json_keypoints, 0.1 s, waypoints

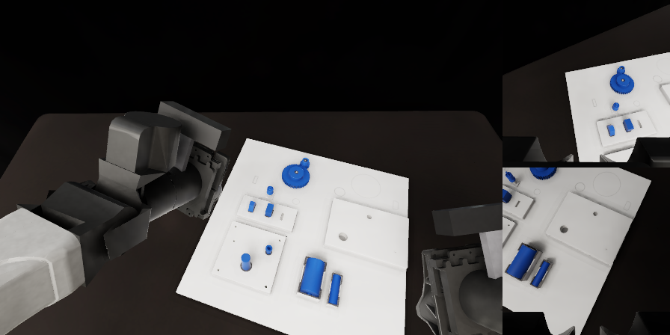R 258 -281 117, 47 9 -88, 14 -99 -3, 28. L 446 38 129, 69 -39 -60, -52 -85 -4, 31. Camera 175 -36 559, 59 0 -80, 0 -100 -1
{"right": {"points": [201.5, -292.2, 222.6, 254.6, -257.1, 118.1, 261.3, -305.0, 116.6]}, "left": {"points": [362.2, 85.4, 201.8, 432.5, 16.8, 128.4, 458.7, 60.0, 130.5]}}

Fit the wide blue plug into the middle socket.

{"right": {"points": [176.9, -336.3, 223.1, 244.8, -294.4, 130.2, 255.8, -341.8, 129.6]}, "left": {"points": [344.8, 156.5, 215.9, 394.6, 81.4, 132.9, 427.4, 118.9, 133.6]}}
